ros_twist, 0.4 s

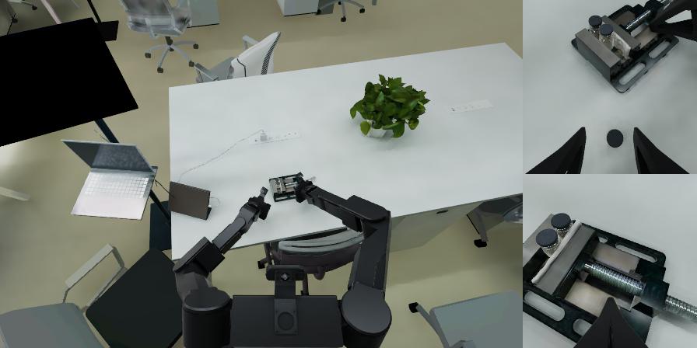R 626 -101 39, 62 46 -64, 59 -81 0, 0. L 522 50 69, 61 -38 -70, -52 -85 1, 44. Camera -82 46 1257, 55 1 -84, 0 -100 -1

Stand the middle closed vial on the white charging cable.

right_twist: {linear: {x: 0.000, y: 0.000, z: 0.000}, angular: {x: -0.01, y: 0.00, z: 0.00}}
right_gripper: {position: 0.000}
left_twist: {linear: {x: 0.119, y: -0.071, z: 0.029}, angular: {x: 0.00, y: 0.05, z: 0.39}}
left_gripper: {position: 0.035}
